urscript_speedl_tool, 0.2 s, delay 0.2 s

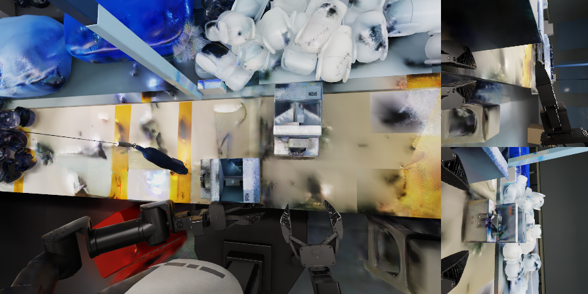R 38 730 -94, -14 22 96, 99 6 14, 92. L -94 823 -142, 97 22 14, 13 6 -99, 18. Camera 849, -27 96 7, 96 27 0

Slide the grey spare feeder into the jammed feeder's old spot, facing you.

speedl(in_tool([0.000, 0.000, 0.000, 0.00, 0.00, 0.00]), a=5) # right
rq_move(1) # right
speedl(in_tool([0.011, -0.058, 0.010, 0.12, 0.00, -0.02]), a=5) # left
rq_move(204) # left
